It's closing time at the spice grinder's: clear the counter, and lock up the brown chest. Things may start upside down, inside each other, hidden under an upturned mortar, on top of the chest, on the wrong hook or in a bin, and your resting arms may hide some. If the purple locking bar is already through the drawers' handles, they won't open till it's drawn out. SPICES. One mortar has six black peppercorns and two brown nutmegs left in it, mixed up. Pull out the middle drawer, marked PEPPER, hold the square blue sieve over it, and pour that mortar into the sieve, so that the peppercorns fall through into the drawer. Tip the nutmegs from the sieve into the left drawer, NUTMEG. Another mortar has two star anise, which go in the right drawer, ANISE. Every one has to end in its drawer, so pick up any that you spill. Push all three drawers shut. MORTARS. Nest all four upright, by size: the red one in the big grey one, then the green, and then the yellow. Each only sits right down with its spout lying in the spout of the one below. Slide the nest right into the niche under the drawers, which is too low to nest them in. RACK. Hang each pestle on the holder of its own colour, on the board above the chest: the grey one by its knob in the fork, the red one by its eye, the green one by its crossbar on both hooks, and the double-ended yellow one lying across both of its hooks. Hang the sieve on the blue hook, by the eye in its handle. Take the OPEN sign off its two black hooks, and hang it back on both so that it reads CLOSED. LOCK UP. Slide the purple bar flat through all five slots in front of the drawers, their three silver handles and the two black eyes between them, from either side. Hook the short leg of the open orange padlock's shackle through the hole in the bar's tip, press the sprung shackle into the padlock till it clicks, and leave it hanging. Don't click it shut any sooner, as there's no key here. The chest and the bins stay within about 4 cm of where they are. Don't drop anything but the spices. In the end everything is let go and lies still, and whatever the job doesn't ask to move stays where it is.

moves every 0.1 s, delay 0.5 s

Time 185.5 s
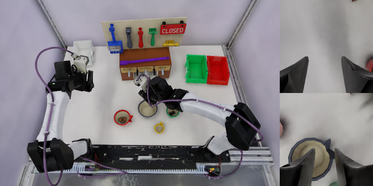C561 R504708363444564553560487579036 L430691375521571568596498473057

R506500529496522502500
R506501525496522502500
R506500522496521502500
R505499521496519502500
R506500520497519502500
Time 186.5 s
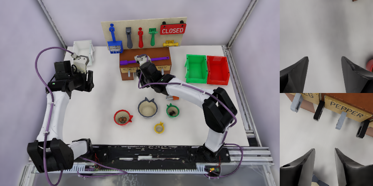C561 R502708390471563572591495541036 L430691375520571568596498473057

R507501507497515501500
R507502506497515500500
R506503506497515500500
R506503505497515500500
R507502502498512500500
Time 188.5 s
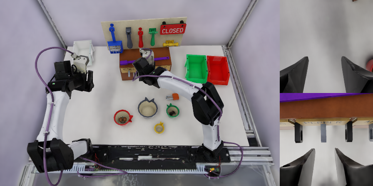C561 R504709398497565576600500504036 L430691375520571568596498473057

R497515520
R496515524
R497506520503498502482
R497498515503498503482
R496492509503497503487
R495491506503497503500
R495492506502497502500
R496493505502497502500
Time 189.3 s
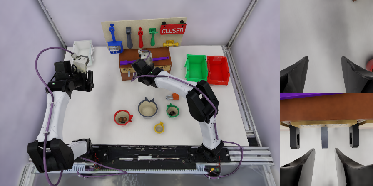C561 R503716401500566575600497503034 L430691375520571568596498473057

R497493504502497502481
R498494504501498502481
R498495503501499502490
R497495502501498502491
R497495502501498502491
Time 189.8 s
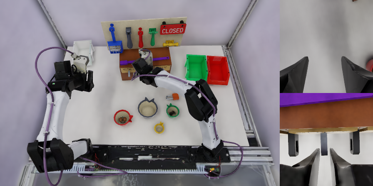C561 R503717403499565576600498503019 L430691375520571568596498473057

R497495502501498502491
R497495496
R497496490
R498496481
R499496473
R502497464
R502497458
R502497458
R502497462
R502497466
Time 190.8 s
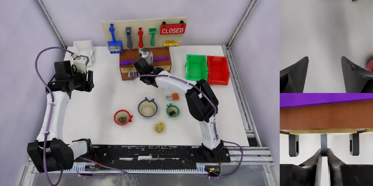C561 R503716403497564576600499504010 L430691375520571568596498473057

R502497473
R502497476
R502497477
R502497476
R502497476
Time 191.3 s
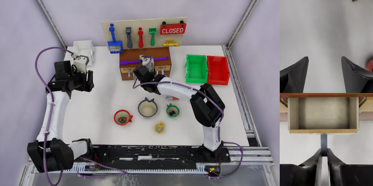C561 R504716393497564577600500505010 L430691375520571568596498473057

R502497477
R502497477
R502497478
R502497481
R501496483
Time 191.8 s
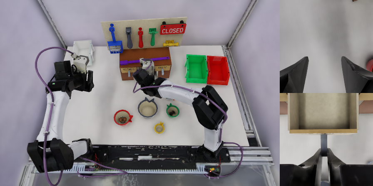C561 R504716388496564577600500505010 L430691375520571568596498473057

R501496485
R501496485
R501497485
R501496485
R501497487
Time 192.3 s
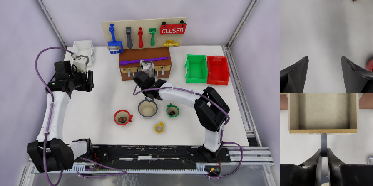C561 R504716385496564577600500505010 L430691375520571568596498473057

R501496492
R501496497
R501496500
R500496501
R500497501
R500496501
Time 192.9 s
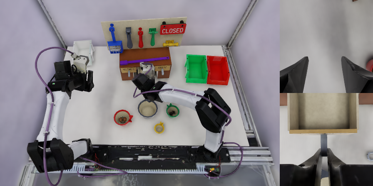C561 R504716382497564576600500504010 L430691375520571568596498473057

R500496501
R500497502
R500497502
R500497502
R500497501
R500497501
R500496501500500500521 L508503504501499500500
R499495501501500500521 L516505507501497500500
R500488498501500500519 L528509512501495500500
R501489495 L536515514500493499500
R502498496498502499500 L526517510498492499500
R503499495497503498500 L524521510498489499477
R504499494496503498500 L525521510499487499477
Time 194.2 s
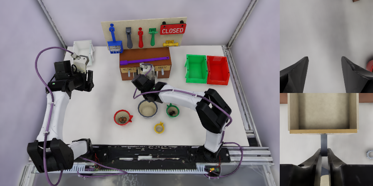C561 R504715381496564577600499505019 L431691375520570568596498473057

R504499494496503498500 L525520509499488500484
R508494498496504499500 L530521510499489499500
R512491502496505499500 L528521512500487500500
R515489505495506499500 L532520514501486500500
R525489513495506500500 L534518515501486500500
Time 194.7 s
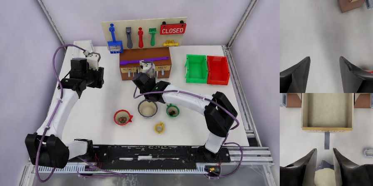C561 R504707379493562579600501508030 L444692381519568571597499475043

R534492519495506499500 L531514518503486499500
R541495524494506499500 L529508521505485499500
R530502519494504499500 L519501518506488498500
R525510520493501499505 L516500516505489498500
R526517524493500499505 L513501515505490499500
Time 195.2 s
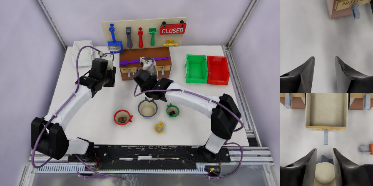C561 R505698377493561579600501508030 L459699385514569571598498482035

R529521528493500499500 L516502516504490499500
R530528532495500499500 L521507516504491500500
R523534531496499500500 L518508516503491500500
R512536523496497501500 L512505513504492500500
R505541520496497501500 L509504512504492500500
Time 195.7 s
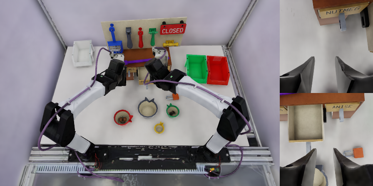C561 R517690384497561579600502502031 L470704389508569572600498491035

R501541518496498501500 L507502511504493500500
R500544517496499501500 L508502511503493500500
R500543515495500500500 L506502509503494500500
R499546514494500500500 L502501505502495501500
R499547512493500500500 L499499502502496501500
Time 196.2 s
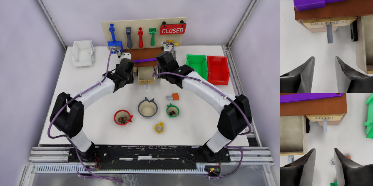C561 R528693393498562579600500502034 L478708395503567574600498498035

R499548511493500500500 L498498501502497501500
R500548510493501499500 L498498501502497501500
R500547510493501499500 L499498500
R500547510493501500500
R501546508493501500500
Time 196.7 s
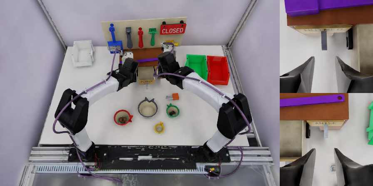C561 R528695396496559580600500505034 L481710398500566575600497502035

R502543507493502500500
R503541506492502500500
R503539506492502500500
R503539506492502499500
R503539506492502499500
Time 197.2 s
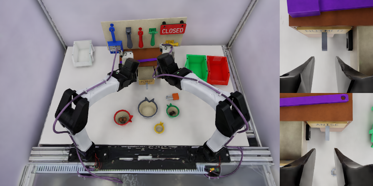C561 R527699398495559581600500506034 L481709398498564577600498504035

R503536504492502499500
R501527501494501500500
R499514500497501501500
R498503500
R498498501
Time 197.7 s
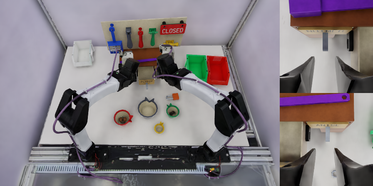C561 R527701399495559580600500506034 L480709398497564577600498505035

hold
hold
hold
R500505507 L500506507
R501510514 L500512513
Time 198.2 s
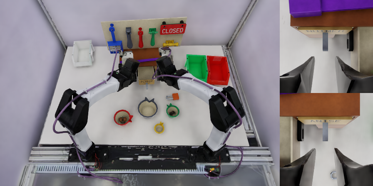C561 R528710399497564576600499505034 L480709398497564577600498505035

R500515520 L500517520
R501515524 L500518523
R499505520502499500484 L498510519500502499483
R496492516504498501484 L498502514501502498483
R494484512505498501488 L500496508501502498488
